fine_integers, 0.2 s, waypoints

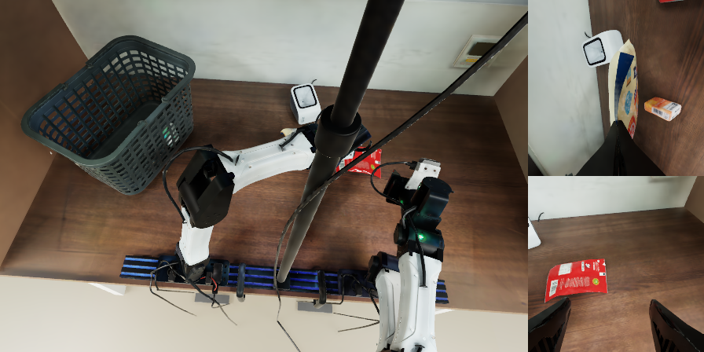R 245 -306 198, 89 -20 -42, -22 -97 0, 64. L 337 -55 224, 78 8 -62, -63 1 -78, 1. Camera -191 47 913, 50 3 -87, 7 -100 1
24466,-30595,19816,25329,-2856,16203,6359,33733,-5519,22350,-16891,16408,-7272,108

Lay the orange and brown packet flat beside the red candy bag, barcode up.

24483,-30585,19828,25332,-2852,16204,6474,33704,-5550,21569,-16690,16402,-7803,0
